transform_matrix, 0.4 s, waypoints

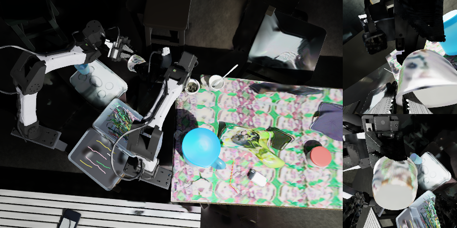R 353 -145 796, 21 89 -41, 46 -46 -76, 89. L 395 -104 801, -11 -99 2, -83 8 -55, 9. Camera -81 -404 1782, 28 10 -95, 32 -95 0
right matrix: 0.864 0.458 0.207 0.353 0.032 -0.461 0.887 -0.145 0.502 -0.760 -0.413 0.796; gripper: 0.089
left matrix: -0.548 -0.829 -0.107 0.395 0.073 0.080 -0.994 -0.104 0.833 -0.553 0.016 0.801; gripper: 0.009

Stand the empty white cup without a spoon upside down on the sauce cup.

right matrix: 0.865 0.454 0.215 0.361 0.007 -0.438 0.899 -0.122 0.502 -0.776 -0.382 0.795; gripper: 0.090
left matrix: -0.543 -0.833 -0.100 0.396 0.066 0.077 -0.995 -0.104 0.837 -0.547 0.013 0.800; gripper: 0.000
